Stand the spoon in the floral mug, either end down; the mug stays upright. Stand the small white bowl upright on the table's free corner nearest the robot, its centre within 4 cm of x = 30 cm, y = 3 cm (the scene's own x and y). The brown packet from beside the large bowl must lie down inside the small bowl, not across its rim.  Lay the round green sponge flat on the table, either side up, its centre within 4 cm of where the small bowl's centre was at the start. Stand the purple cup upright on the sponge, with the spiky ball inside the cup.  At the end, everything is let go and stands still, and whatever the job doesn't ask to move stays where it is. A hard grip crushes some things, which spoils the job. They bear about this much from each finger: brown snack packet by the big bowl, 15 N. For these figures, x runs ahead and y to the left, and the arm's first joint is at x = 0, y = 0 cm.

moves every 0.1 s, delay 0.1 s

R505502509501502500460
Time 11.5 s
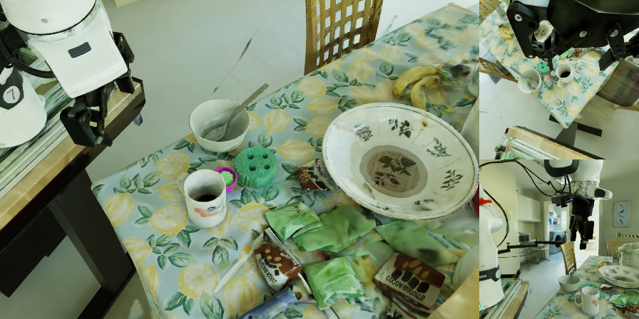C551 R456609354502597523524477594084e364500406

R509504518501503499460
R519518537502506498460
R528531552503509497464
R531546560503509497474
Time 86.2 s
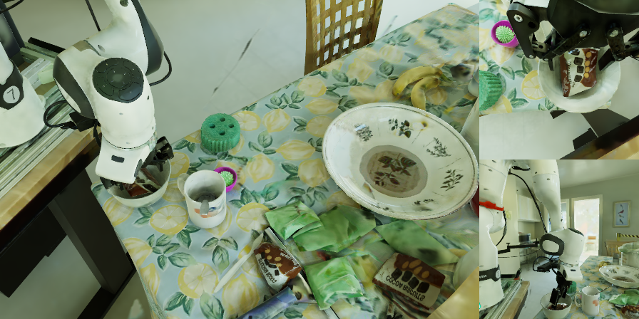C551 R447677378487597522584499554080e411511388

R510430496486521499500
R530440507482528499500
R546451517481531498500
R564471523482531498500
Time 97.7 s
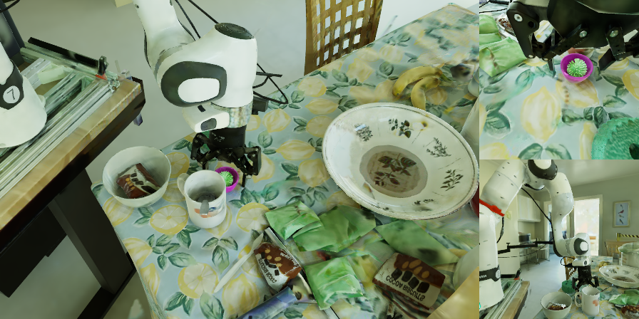C551 R492686380493598481595501470084e435526399

hold
hold
R499501500500500500490
R500502500500499500490
R499503500500499500482
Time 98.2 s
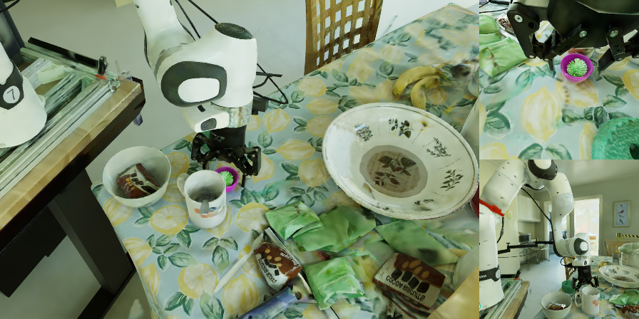C551 R492686380493598481595501470078e435526399

R499502500500500500491
R500502500500500500486
R500500500500500500494
R500500500500500500460
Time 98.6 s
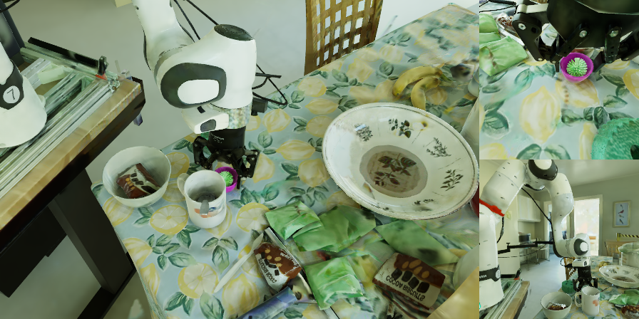C551 R492687380493598481595501470061e435526399

R500500500500500500460
R500500500500500500460
R500500500500500500460
hold
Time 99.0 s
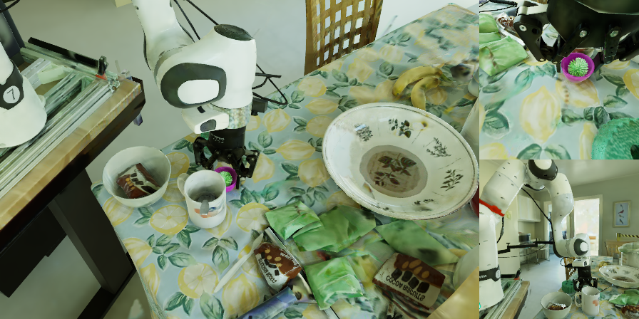C551 R492686380493598481595501470059e435526399

hold
R501490503
R503480506
R504462512500497500490
R503445517500493500490
R497435534500488501490
R490431548500485502490
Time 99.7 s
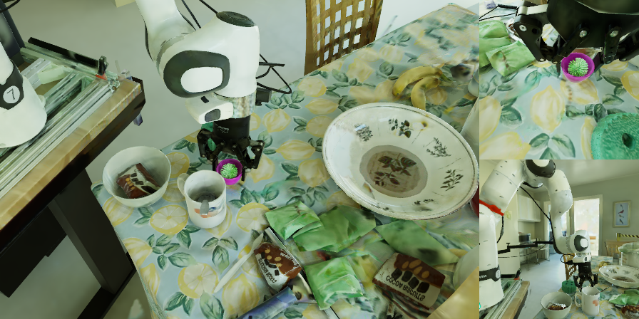C551 R495682382495598480596499472059e432524400

R482443564500484503490
R476455574500484503490
R474478576500483503490
R474496574500482503490
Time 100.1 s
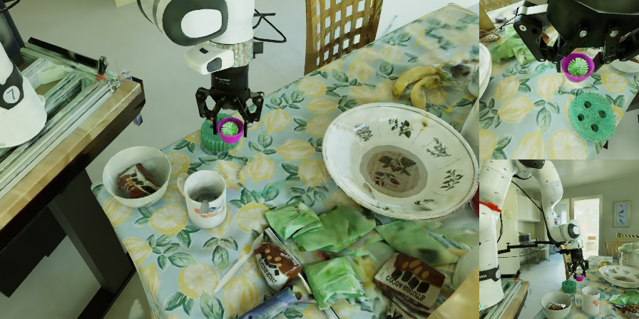C551 R495666399499598479599498487059e421514405

R479514548500487503490
R486526524500491502490
R493522505500495501490
R498516497
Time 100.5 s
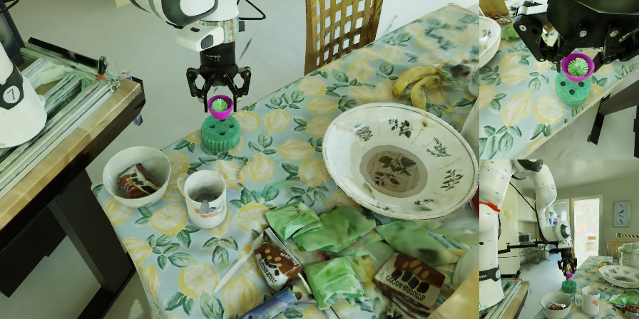C551 R489668418500598479600500503059e420513411

R501508496
R503501498
R504498499
R503498499
